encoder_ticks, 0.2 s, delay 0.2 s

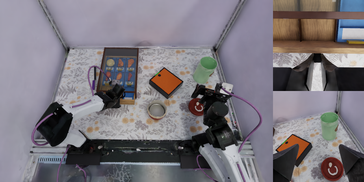R joints 17 18 32 -17 30 7, 226 -318 291, 98 -22 -3, -22 -97 -10, 87. L joints -40 83 43 -24 -19 -34, 252 151 56, 54 0 -84, -2 -100 -1, 14. Camera -174 -3 966, 49 3 -87, 1 -100 -2
2246,2252,2414,1858,2393,2131,87,1591,2991,2532,1778,1832,1661,14

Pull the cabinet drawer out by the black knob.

2246,2252,2414,1858,2393,2131,87,1455,2864,2448,1679,1783,1521,0
